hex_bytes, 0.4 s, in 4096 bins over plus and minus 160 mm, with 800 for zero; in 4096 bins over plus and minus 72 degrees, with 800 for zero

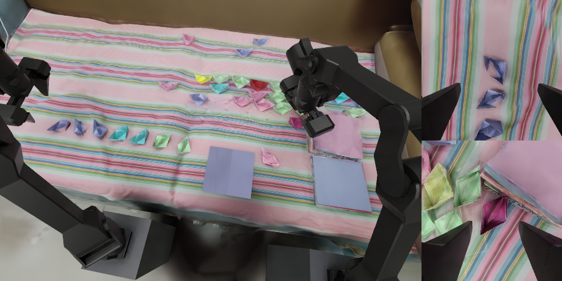R 277 544 339, 26 96 10, 34 1 -94, 52. L -477 482 331, -19 98 1, 7 0 100, 86. Camera 600, 0 91 42, 100 0 0

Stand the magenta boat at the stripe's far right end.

80180A91C8078007EA605800800800800800800018
